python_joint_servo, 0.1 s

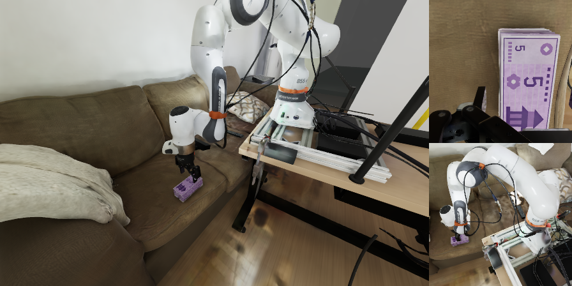R joints 50 60 3 -111 -21 170 -9, 297 454 244, 1 0 -100, -99 15 -1, 87. Camera -76 812 779, 44 -70 -56, -85 -53 0
arm.servo_j([0.877, 1.039, 0.061, -1.937, -0.364, 2.972, -0.158])
arm.gripper.move(0.087)

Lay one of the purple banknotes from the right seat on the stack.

arm.servo_j([0.801, 0.894, 0.023, -2.199, -0.358, 3.087, -0.139])
arm.gripper.move(0.088)
